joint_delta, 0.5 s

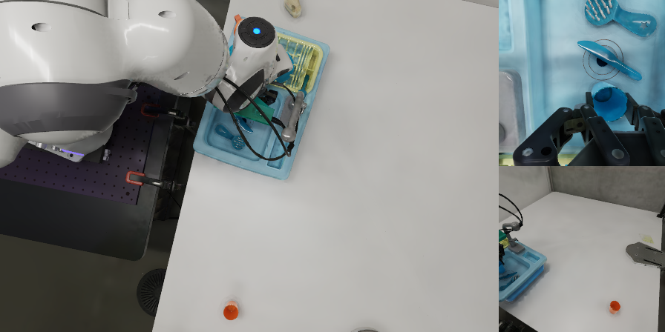R joints 6 29 12 -141 -47 161 -18, 387 159 87, -2 -14 -99, -99 13 0, 41. Camera 434 -72 1053, -1 6 -100, 98 20 0

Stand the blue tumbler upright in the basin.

R500500500501500496500465
